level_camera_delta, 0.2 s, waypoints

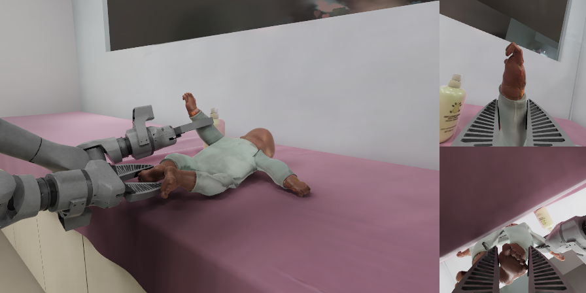R -152 224 733, 63 11 76, -64 -48 60, 54. L -46 127 989, 87 -20 46, 41 -25 -88, 50. Camera 275, 0 20 98, 100 0 0

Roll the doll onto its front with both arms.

R501504497500501501460 L499499502500500500461
